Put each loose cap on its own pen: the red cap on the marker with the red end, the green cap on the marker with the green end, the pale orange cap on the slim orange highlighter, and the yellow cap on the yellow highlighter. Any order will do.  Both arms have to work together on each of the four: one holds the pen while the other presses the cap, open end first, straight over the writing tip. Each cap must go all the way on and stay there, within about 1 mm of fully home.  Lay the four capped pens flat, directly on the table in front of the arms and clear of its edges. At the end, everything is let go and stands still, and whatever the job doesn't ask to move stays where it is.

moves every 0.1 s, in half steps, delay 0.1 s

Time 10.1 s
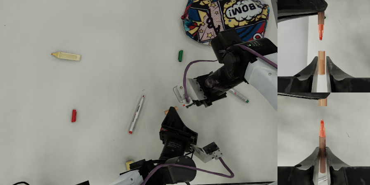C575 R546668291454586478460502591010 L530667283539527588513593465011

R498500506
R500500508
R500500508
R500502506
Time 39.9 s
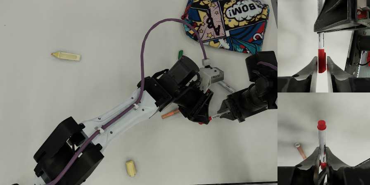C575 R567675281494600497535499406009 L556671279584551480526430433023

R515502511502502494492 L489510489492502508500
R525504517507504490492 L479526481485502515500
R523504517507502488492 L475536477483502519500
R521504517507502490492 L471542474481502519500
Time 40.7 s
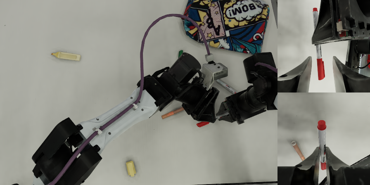C575 R567675280495600495536498407009 L557667280586548481524431431034

R501548520508500498492 L431492520481488523509
R500568504 L420480538481474527509
R498570492496500500492 L413474548478460535507
R498560492 L411476549476448543500
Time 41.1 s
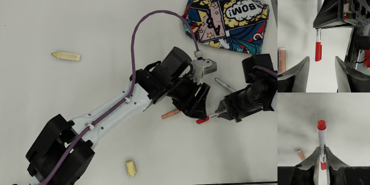C575 R568680283496600500536501407009 L549667284583553483533429438042

R498542498496500500492 L405488547471440549500
R496530496 L402500545467434552500
R496524494 L396508545465430554500
R497518490 L391510546467428554500
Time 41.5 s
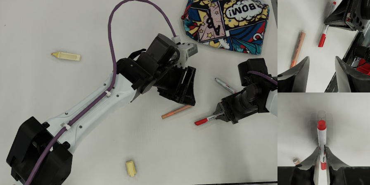C575 R568686283497600500536501407009 L538662293576565498558431457043

R495516490494500502524 L387508546469426552500
R495514488494500502524 L386506544471426551500
R495514488494500502521 L382506542473424551500
R495514488494500502500 L380508542475424551500
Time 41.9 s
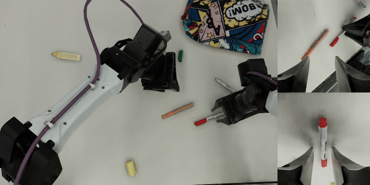C575 R568686283497600500536501407031 L525662302560579513580442487043

R495502480490500501500 L376510540475424551500
R497486476488500501500 L370512537477422551500
R489454477490494503500 L366516535479422551500
R483428479490490503500 L362526531479422551500
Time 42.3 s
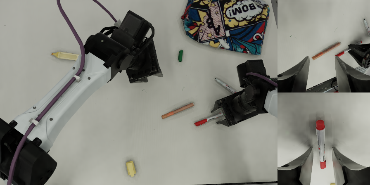C575 R568687281497600498536499407032 L511660311539589524587456520043

R443410477494466508513 L360532529481422553500
R405402479499446512513 L358538529483420553500
R364412459497422514510 L354550528483420555500
R347424440491412516500 L350564526483420557500
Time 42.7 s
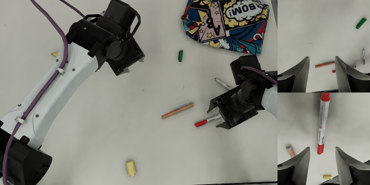C575 R560679279497600494549496413044 L496656319516593533580468551043

R345440430487408513500 L345578522483420559500
R346454426485408513500 L341580520485422561500
R350474418481408511500 L339576518489422561500
R354484412480408509500 L339568520495424564500
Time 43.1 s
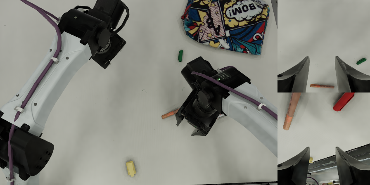C575 R536672270496599489583497445044 L479660326488593534561480577043

R359494406480410509500 L335566517497426566500
R361498407482410509500 L333566513498428568500
R369508403482414509500 L335566509499434566500
R375512403480416507500 L339566506499440566500
